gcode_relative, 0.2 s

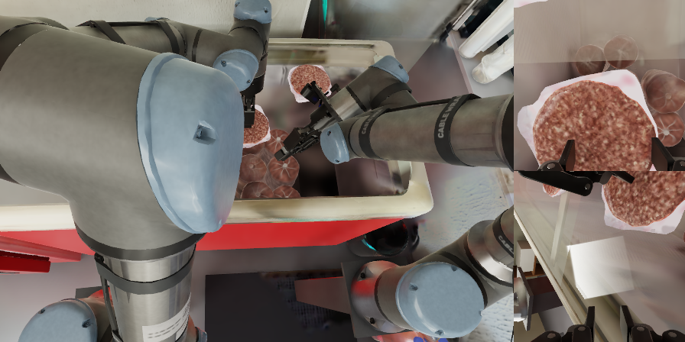R 349 -102 35, -32 72 -61, 25 -56 -79, 26. L 496 -27 -13, -18 1 -98, 98 -5 -18, 70. Camera 56 41 722, 35 -10 -93, -10 -99 7

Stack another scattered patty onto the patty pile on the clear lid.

T2 G91 G1 X-2.6 Y0.7 Z0.1 A0.0 B0.0 C0.0 S70.2
